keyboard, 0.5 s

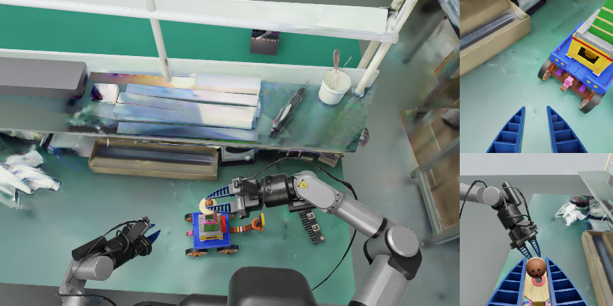R -38 908 291, -95 29 -9, -9 0 100, 23. L -246 1157 270, 49 67 55, 75 0 -67, 26. Camera 1356, 2 89 45, 100 -2 0

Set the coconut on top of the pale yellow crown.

R> a2 f10 j1 x12
